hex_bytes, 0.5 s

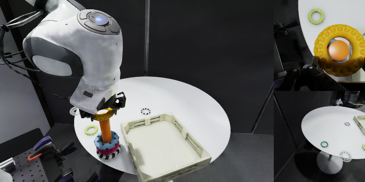R -119 326 399, -16 91 39, 91 -1 40, 77. Camera 536, 0 49 87, 100 0 0

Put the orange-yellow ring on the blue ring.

7968219018008008004FB
